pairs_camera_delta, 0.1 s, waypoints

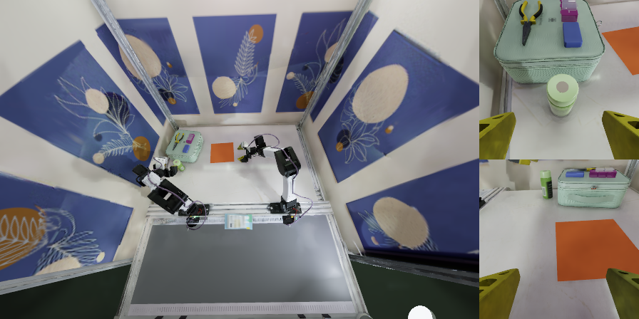R -7 -42 1008, -94 18 28, -1 -85 52, 84. L -475 44 918, 16 -40 90, 98 14 -12, 81. Camera 942, -2 -50 -86

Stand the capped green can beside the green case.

R: position x=+0 y=+0 z=+0 rotation rx=-0.1 ry=+0.4 rz=-0.2 grip=+1 | L: position x=+0 y=+1 z=+2 rotation rx=-0.5 ry=+0.3 rz=-0.3 grip=+1
